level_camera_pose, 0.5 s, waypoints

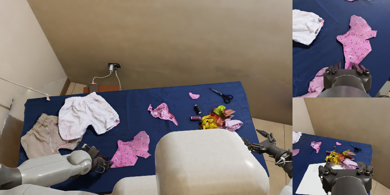R 475 1077 338, -38 58 72, 90 4 44, 89. L -207 1246 251, 29 92 25, 80 -9 -60, 38. Camera 1264, -1 90 44, 100 1 0
R619769334462558572590504544089 L448811313529592525580491440038

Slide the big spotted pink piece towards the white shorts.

L449812313529592526579491440038
